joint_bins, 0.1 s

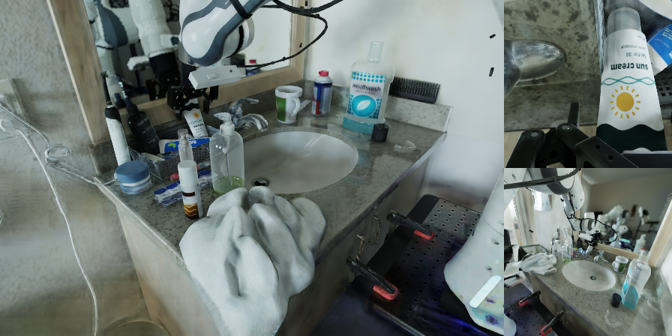R joints -4 35 10 -93 -13 144 18, 761 47 87, 28 -1 -96, 12 99 2, 84. Camera 60 535 392, 60 -62 -50, -73 -68 -2

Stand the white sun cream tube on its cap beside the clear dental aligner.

128 128 128 128 128 128 128 125
